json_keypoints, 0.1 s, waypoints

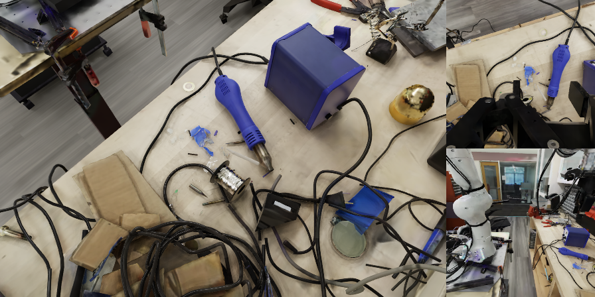R 485 -111 354, 1 7 -100, 30 95 7, 57. Camera 824 -305 555, -30 33 -89, 75 66 0
{"arm": {"points": [483.1, -118.8, 473.4, 473.3, -147.3, 351.0, 496.5, -73.9, 356.3]}}

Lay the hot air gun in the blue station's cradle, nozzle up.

{"arm": {"points": [515.3, -108.7, 455.0, 505.3, -135.9, 332.2, 528.6, -62.2, 338.5]}}
